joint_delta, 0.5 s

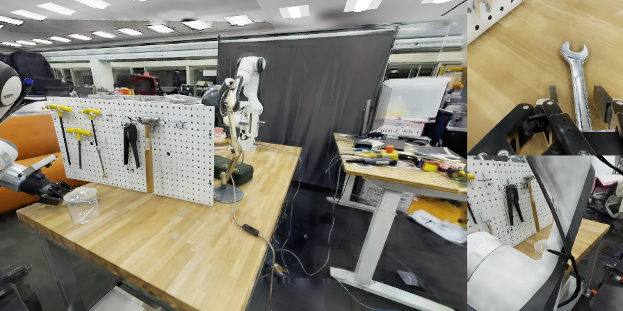R joints 39 61 30 -90 -78 96 -30, 429 434 14, 58 -57 -58, -70 -72 0, 42. Camera 151 -462 459, 83 46 -32, 50 -87 4

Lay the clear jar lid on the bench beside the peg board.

R390297593263602566564501
